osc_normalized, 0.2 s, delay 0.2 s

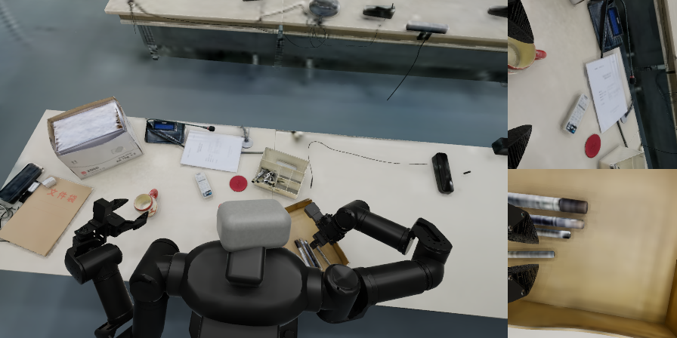R 245 -286 42, 2 2 -100, 63 -78 0, 24. L 270 447 238, 76 -30 -58, -39 -92 -4, 92. Camera -86 -15 1304, 47 3 -88, 10 -99 2

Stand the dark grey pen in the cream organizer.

[0.000, -0.001, -0.013, 0.000, 0.000, 0.000, 0.48, 0.000, 0.000, 0.000, 0.000, 0.000, 0.000, -1.00]
